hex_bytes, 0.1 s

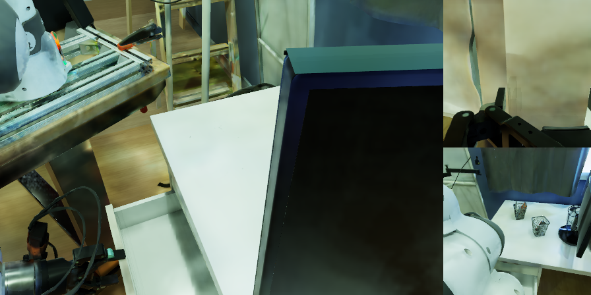R -216 713 388, 86 35 37, 33 -94 12, 88. Camera 501, 0 68 73, 100 0 0

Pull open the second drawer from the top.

8017B9753849802802004
